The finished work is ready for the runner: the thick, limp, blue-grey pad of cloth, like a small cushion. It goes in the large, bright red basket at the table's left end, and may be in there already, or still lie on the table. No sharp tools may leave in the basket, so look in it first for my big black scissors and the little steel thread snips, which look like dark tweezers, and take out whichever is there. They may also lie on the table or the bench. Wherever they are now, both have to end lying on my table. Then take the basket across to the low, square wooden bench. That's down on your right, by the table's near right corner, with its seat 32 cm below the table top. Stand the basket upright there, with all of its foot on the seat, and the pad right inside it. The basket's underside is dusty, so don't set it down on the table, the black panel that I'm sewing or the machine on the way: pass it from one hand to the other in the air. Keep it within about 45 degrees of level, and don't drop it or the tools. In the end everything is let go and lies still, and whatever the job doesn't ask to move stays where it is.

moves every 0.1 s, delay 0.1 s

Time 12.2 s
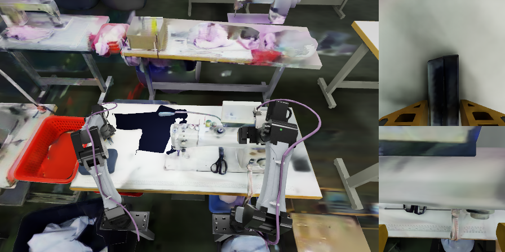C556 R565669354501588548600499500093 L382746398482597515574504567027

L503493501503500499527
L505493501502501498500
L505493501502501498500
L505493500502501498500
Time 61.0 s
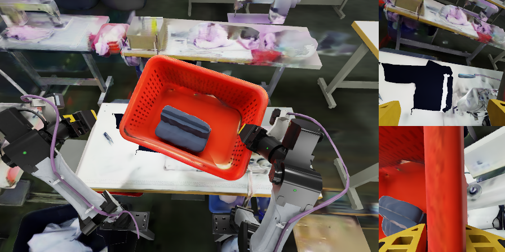C556 R545626334473548584578561490023 L415626351529539587591461487075

R538506496493536524490
R541506496496536522490
R544505497497536521490
R548505496498537519490
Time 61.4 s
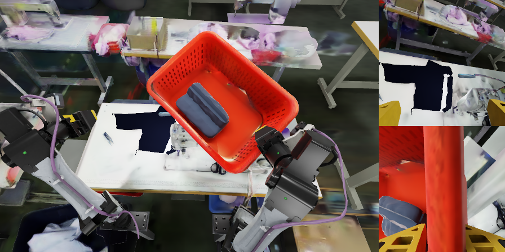C556 R557625330500546589557573463023 L415626351529539587591461487075

R551506495498537518490
R556507490499538515490
R562507486498540513490
R567510480497541511490
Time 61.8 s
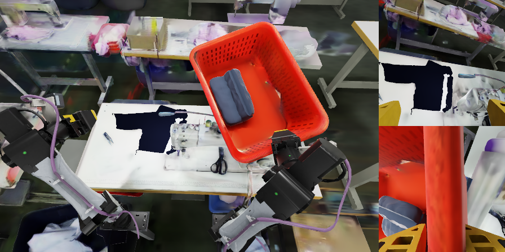C556 R571625325527546585529580448023 L415626351529539587591461487075

R571514476496541511490
R576520470495541511490
R580524465493542512490
R583532458492541512490
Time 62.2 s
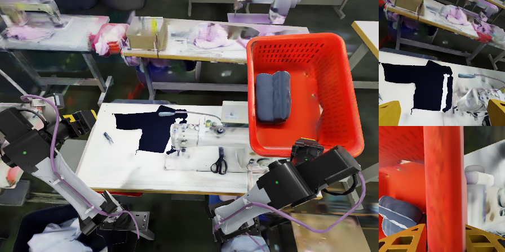C556 R587627317554550568499581441023 L415626351529539587591461487075

R586536452491541512490
R588543444490541511490
R588544439489540509490
R588549437489538508490
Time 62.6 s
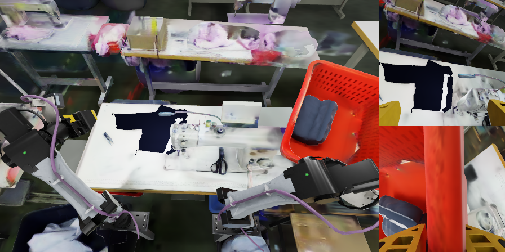C556 R608640302564566540461572443023 L415626351529539587591461487075

R582550435488535506490
R578554437488532504490
R575558438488529503490
R572563441488527502490
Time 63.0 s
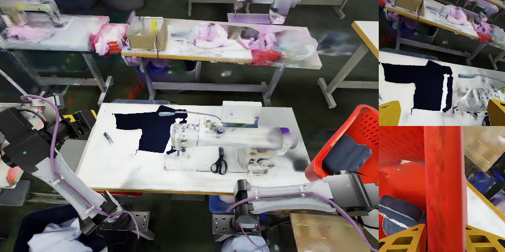C556 R627659285560579513433558454023 L415626351529539587591461487075

R569566443488525501490
R565570447488524499490
R561573450488523497490
R556577454488522496490
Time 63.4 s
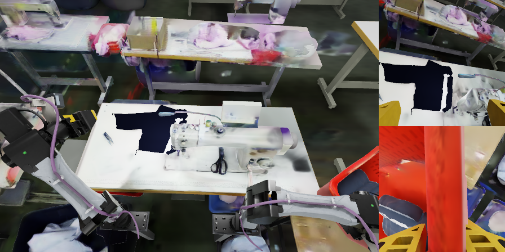C556 R642684271551586496418547467023 L415626351529539587591461487075

R553578456487521495490
R549580460487520493490
R545581463487520492490
R540583467488519490490
